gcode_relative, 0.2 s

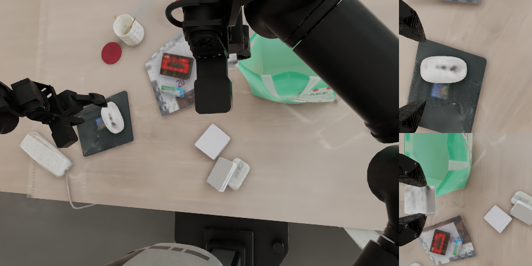R 496 -113 341, 10 7 -99, -4 100 6, 43. L 425 362 114, 0 0 -100, -50 87 0, 92. Camera 297 -200 851, 8 26 -96, 2 -96 -26

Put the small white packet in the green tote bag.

T1 G91 G1 X5.0 Y-56.2 Z1.4 A-0.7 B2.1 C-8.6 S0.0
